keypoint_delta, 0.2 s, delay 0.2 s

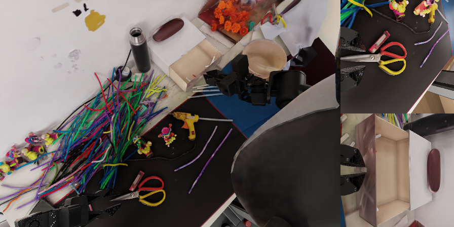R 156 712 410, -54 58 61, 75 0 66, 11. L -185 706 -85, 69 71 14, 20 0 -98, 28. Camera 754, 0 95 31, 100 0 0

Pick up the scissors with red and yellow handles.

R502498498487499489512500512 L507529501499499504501499495
